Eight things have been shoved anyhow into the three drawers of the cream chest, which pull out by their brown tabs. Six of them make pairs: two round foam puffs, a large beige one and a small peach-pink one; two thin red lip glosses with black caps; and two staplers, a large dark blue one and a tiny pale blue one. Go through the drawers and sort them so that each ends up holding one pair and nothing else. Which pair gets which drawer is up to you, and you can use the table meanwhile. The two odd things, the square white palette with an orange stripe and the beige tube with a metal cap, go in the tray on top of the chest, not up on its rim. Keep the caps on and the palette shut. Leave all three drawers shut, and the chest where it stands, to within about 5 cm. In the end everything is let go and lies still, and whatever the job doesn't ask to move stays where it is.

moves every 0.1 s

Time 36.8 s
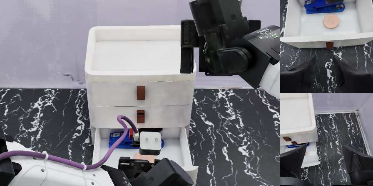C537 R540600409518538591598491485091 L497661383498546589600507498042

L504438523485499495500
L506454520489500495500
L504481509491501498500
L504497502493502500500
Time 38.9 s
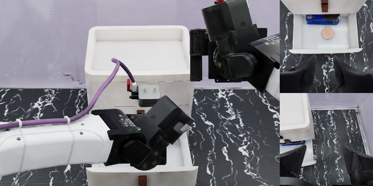C537 R548606410517543588598489486091 L499646389500555583600501499042

R557489508506498502500 L505509514495502500520
R550486506507498502500 L510518528491503499520
R527487504506498501500 L509527541489502500534
R512490503505498501500 L504533546488500501521
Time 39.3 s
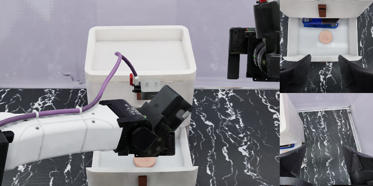C537 R565606411520542588598490483091 L501651399499560580600500502074

R500490502504498500500 L503524528491502502514
R498490501505498500500 L504512512494503501500
R498489501505498500500 L502502497497505501500
R499489501505499500500 L503498494498505501500
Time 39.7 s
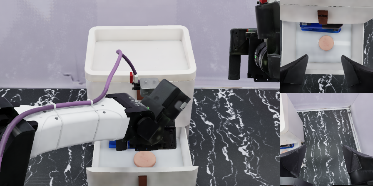C537 R565607412519542589598490483091 L501656406497564577600500504081

R499488501505499501500 L502498494498504501500
R499489500504499501500 L502497494499504501500
R500491500503499501500 L501497495499503501500
R500495500 L501497495
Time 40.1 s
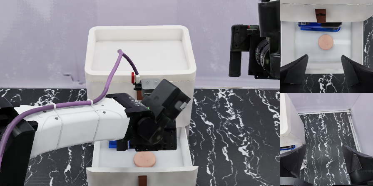C537 R565604412518539590598491484091 L502656405499565576600501501081

L500497496
L500496497
L499496498
L498496499
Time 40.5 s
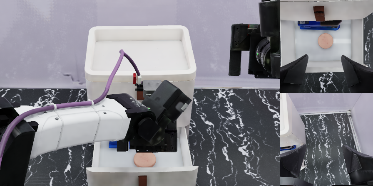C537 R565603412517539591598492484091 L502656404499566576600502500081

L499496500
L499497500
hold
hold
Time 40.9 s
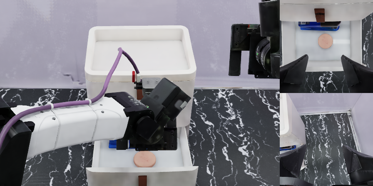C537 R565603412517539591598492485091 L502655404500565576600501500081

L499502500
L499502500
L499502500
L499502500
L499502500
L499502500
hold
L504512508501501499500
L508521516503502497500
L508533524503502498500
L506542529502502499500
L503548531
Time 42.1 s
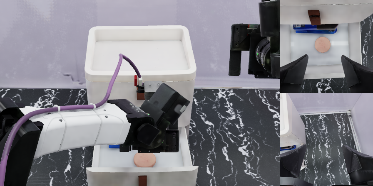C537 R565603412517539591598492485091 L504660408502563578600499498081

L499551530499501501500
L499544524
L501536519499501500500
L501531513
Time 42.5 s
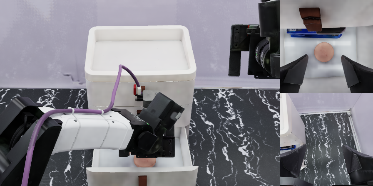C537 R565604412518539590598492485091 L503670414501564577600500498081

L501529509
L500530507
L498532505498500501500
L497528505
